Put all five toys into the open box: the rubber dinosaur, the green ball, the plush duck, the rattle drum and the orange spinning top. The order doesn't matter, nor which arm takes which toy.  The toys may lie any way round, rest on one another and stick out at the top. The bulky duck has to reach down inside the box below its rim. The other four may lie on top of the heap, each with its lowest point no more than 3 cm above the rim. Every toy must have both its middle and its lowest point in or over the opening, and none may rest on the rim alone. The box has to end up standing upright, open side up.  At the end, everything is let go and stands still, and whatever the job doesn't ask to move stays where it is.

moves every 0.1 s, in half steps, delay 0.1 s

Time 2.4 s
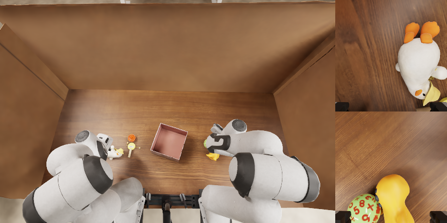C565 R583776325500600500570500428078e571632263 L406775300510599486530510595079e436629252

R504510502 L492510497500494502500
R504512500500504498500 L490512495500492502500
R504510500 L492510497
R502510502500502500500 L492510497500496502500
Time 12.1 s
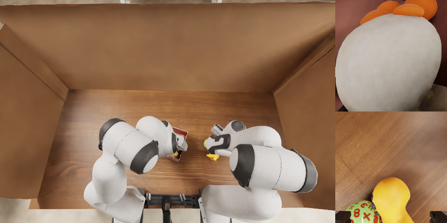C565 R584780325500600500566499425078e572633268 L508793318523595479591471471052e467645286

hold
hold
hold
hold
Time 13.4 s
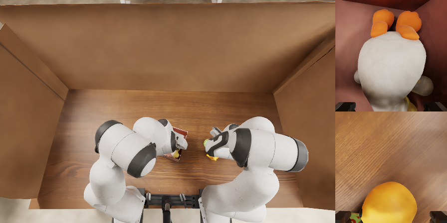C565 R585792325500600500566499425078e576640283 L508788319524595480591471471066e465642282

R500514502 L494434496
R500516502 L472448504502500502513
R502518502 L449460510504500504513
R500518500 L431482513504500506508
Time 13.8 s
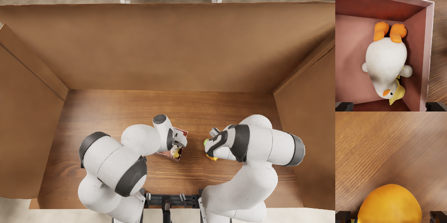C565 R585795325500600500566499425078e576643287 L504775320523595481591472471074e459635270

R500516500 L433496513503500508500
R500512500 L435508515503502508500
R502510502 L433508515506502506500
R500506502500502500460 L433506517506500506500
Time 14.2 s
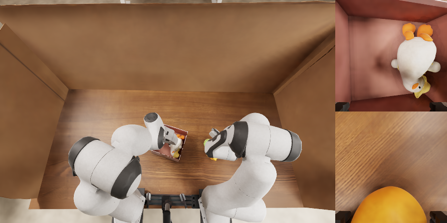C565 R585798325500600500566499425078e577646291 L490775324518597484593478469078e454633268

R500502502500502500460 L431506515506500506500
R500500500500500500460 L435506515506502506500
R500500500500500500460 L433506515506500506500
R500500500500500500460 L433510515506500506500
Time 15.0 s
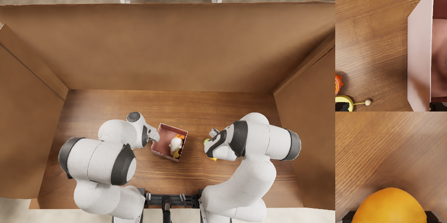C565 R585799325500600500566499425058e577646291 L462779331509599492594489467078e449634272

R513468491 L437518515506500506500
R513446489 L445518514504500506500
R509438491 L451516512504502506500
R500440496 L461512513
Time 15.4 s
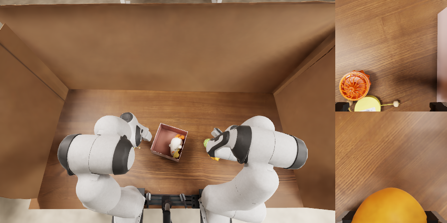C565 R587792324501600500566500425058e577641283 L449783334505600496594494467078e447636277

R500450496 L467510508504500502500
R500464496 L475508506
R500484496 L480508504502500502500
R500496498 L479508506
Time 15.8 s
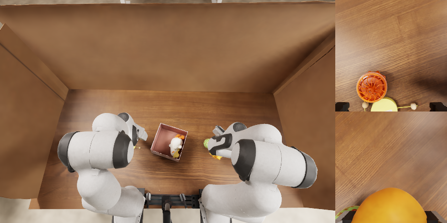C565 R587782324501600500566500425058e574635271 L443785336503600498594497466078e445637280

L481506507502500502500
L484504505
L488504501
L486506501500500502500
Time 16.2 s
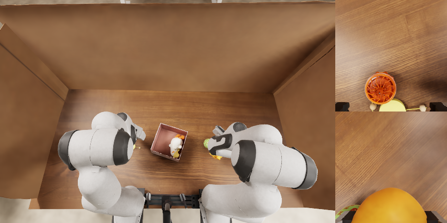C565 R587782324500600500566499425058e574634271 L439786337502600499594498466078e445638282

L490504503
L492502503
L490502503502500502500
L488504503
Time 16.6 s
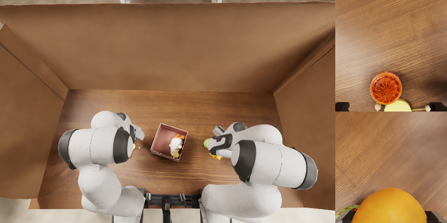C565 R587782324500600500566499425058e574634271 L437786338501600499594499466078e444639283

L492504501
hold
hold
hold
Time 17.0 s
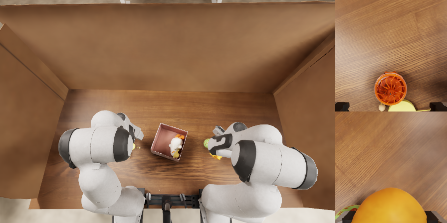C565 R587782324500600500566499425058e573634270 L436787338500600500594500466078e444639284

hold
R474494504502496502490
R449488510504492504490
R431484515506490504490
R435484513506490502490
R437486513504492502490
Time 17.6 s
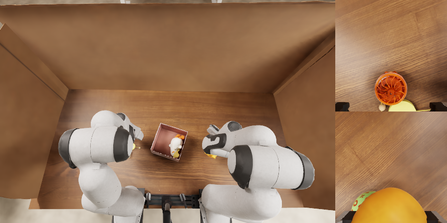C565 R577780326498600502571503429058e570633268 L436787338500600500594500466078e444639284

R437486513504492502490
R435486515506492504490
R435484515506492504490
R435484515506490502490
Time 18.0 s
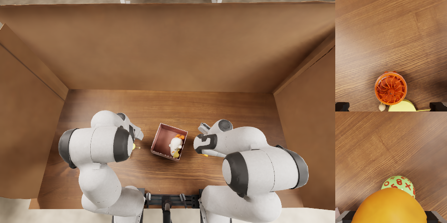C565 R561776330495600506576508435058e565632266 L436787338500600500594500466078e444639284

R437486515504490502490
R437486515504492502490
R437486515506492502490
R435484515506492502490
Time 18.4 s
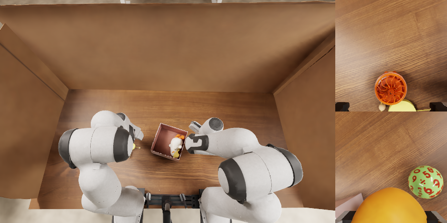C565 R549773333493599509580511441058e562632264 L436787338500600500594500466078e444639284

R435486515506492502490
R437486517506490502490
R437486515504490502490
R437488515504492502490
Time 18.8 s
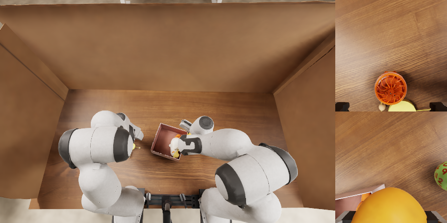C565 R536770336491599513584514447058e559632264 L436787338500600500594500466078e444639284

R435488517504492502490
R435490515506492502490
R435492515506492502490
R435492517506490502490
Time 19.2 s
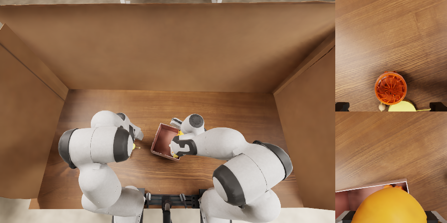C565 R522767339488598515587518454058e557633265 L436787338500600500594500466078e444639284

R434494519506490502490
R436496519506492502490
R435500515506492500490
R441512516506492500490
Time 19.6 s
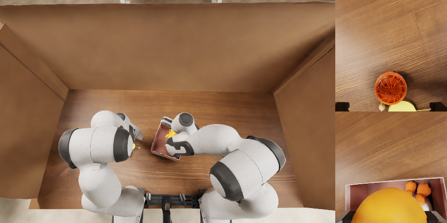C565 R508765342486597518590521461058e555634269 L436787338500600500594500466078e444639284

R445522516506492500490
R467540512
R481548507
R494548504
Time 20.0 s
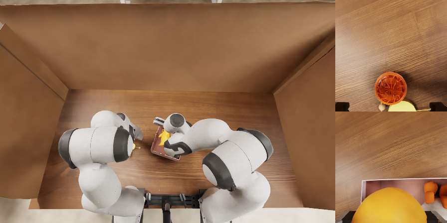C565 R498772345485597520592521466058e550639277 L436787338500600500594500466078e444639284

R496544502
R498538502
R500536502
R498534502
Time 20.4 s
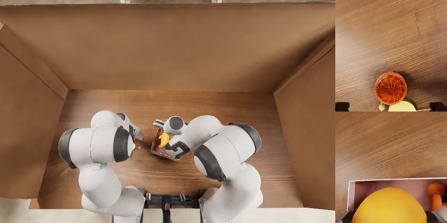C565 R498780345485597520592522466058e545643284 L436787338500600500594500466078e444639284

R498534500
R498530500
R500524502
R498514502
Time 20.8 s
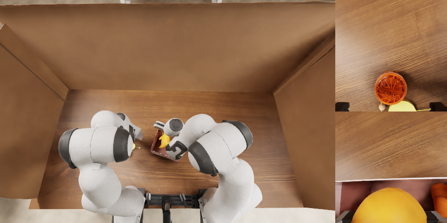C565 R498786345485597520592522466058e542647287 L436787338500600500594500466078e444639284

R498512500
R498514500
R500518500
R498518502
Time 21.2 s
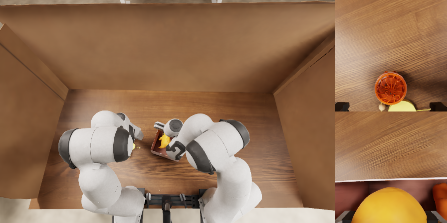C565 R498788345485597520592522466058e540648288 L436787338500600500594500466078e444639284

R498516500
R498514500
R500508500
hold
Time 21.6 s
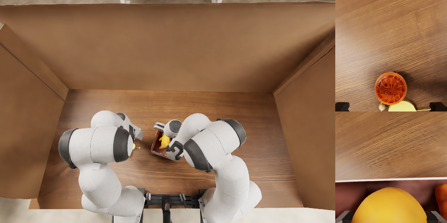C565 R498790345485597520592522466058e539650290 L436787338500600500594500466078e444639284

hold
hold
hold
R500502500502500502520 L500516500
R500502500500500502520 L500532498
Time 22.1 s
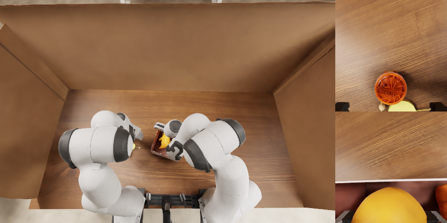C565 R498790345484597521592522466059e538650290 L436787338500600500594500466078e444640285

R500502500500500500519 L500542500
L500540504
R500474498 L502532504
R505450492 L500530502
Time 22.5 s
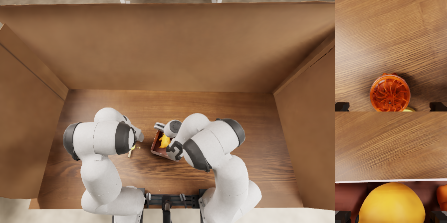C565 R498790345484596521591522466077e539650289 L436794338500600499594500466078e443644291

R513430493 L500524502
R515430493 L500520504
R512446495 L502514502
R533468488494502498500 L502516502
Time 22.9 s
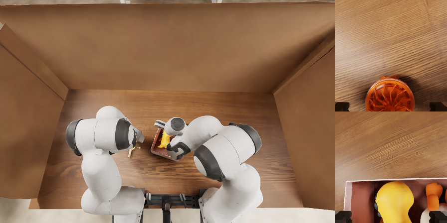C565 R500777344484596521591522466077e547642282 L436798338500600499594500466078e442647296

R556486482492504497500 L502518502
R571498483492504497500 L500518502
R567504483494502498500 L500516502
R562508481494502496500 L500510502500500500460
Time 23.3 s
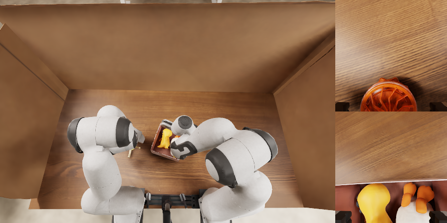C565 R512774341487598517591519463077e555637277 L436801337500600499594500466078e442649298

R565506483494504496500 L502506502500500500460
R567506483494504496500 L502504502500500500460
R565508483494504498500 L500502502500500500460
R563508483494504498500 L500502502500500500460
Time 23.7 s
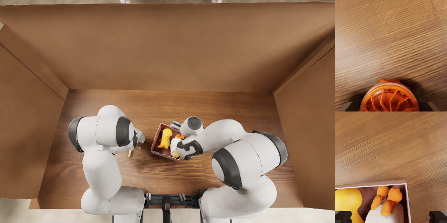C565 R525776338491599513590514459077e560636275 L436802337500600499594500466051e442650299

R565506483494504498500 L500502502500500500460
R565506483494504496500
R565508483494502496500
R563508483494502496500 L502484500
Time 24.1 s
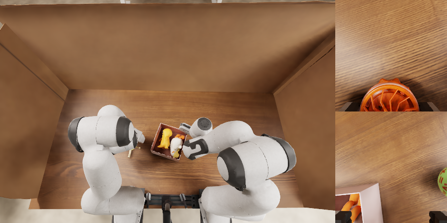C565 R539778334493599509589510456077e564635273 L436802338500600499594500466051e442650298

R565506485494504496500 L502466500
R557506486494504496500 L510444497
R551506486496502498500 L519434493
R543504489496502498500 L525440492
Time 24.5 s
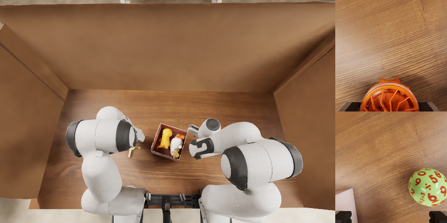C565 R552780331496600504588505453077e566634272 L437795338500600500594500466051e444645293

R537502491 L523452492
R522502496498500498500 L515466493
R523502494498502498500 L504484494
R525504494 L500494496
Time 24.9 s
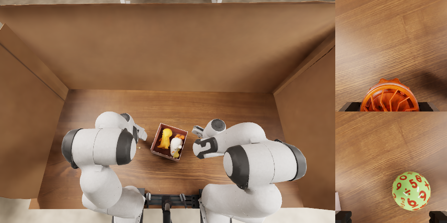C565 R559780329498600503587503451077e568634271 L442786337500600500594500466051e447639283

R518502495498500498500 L498500496
R516502495
R514502497
R514502497498502498500
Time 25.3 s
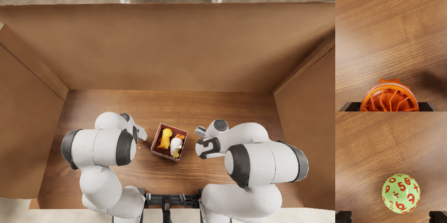C565 R563781328499600501587502451077e569634271 L442786337500600499594500466051e447638282

R510500497
R508500497
R510500499
R514502497
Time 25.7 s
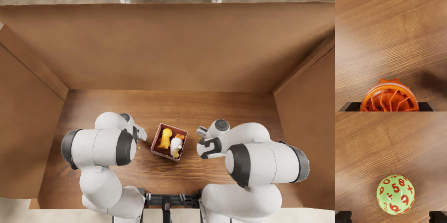C565 R565781328500600501587501450077e570634271 L441786337500600499594500466051e447638282

R510500499
hold
hold
hold
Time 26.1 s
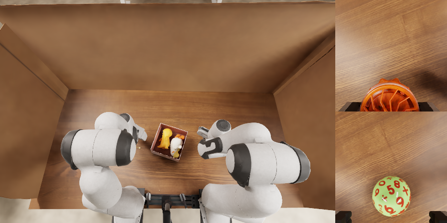C565 R566781327500600500587500450077e570634271 L441786337500600499594500466051e447638282

hold
L524488504498496500490
L546478507496492500490
L564472509494490500490
L559474511492490499490
L555478510492490501490
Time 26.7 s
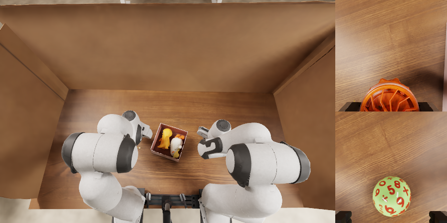C565 R566781327500600501587501450077e570634271 L451782338500600497596499472051e449636277

L559474511492490501490
L562476509494490502490
L560476509494488502490
L559480511492488501490
